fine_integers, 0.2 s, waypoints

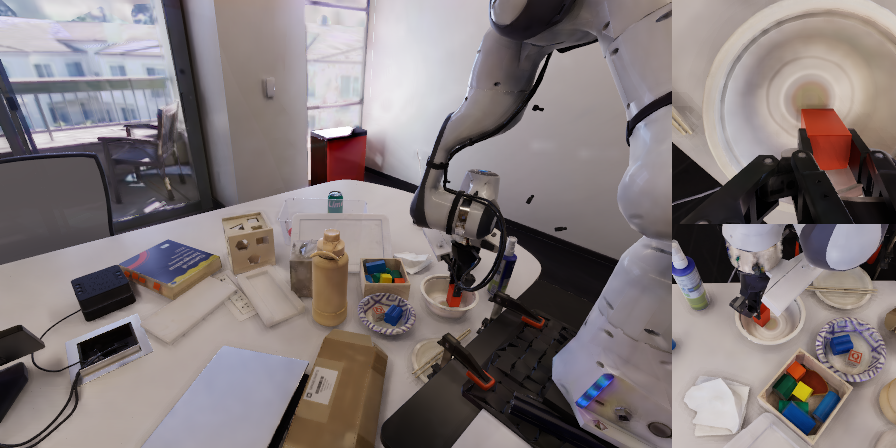R 348 -204 60, 0 0 -100, 76 -65 0, 30. Camera 38 530 647, 65 -59 -48, -66 -75 2
34808,-20443,5982,-28502,-13201,1,2961

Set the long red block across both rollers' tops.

34685,-20346,6378,-28498,-13214,13,0
